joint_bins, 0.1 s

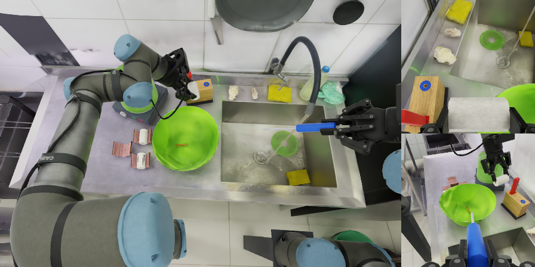R joints -91 -59 -109 -86 139 -69, 313 -242 716, 20 76 -62, 96 -26 0, 22. L joints -79 -93 -105 -68 56 84, 551 116 498, 14 -57 -81, -97 -25 1, 65. Camera 62 56 1223, 39 2 -92, 6 -100 0

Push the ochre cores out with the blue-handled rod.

128 128 128 128 128 128 0 135 126 135 121 132 132 72
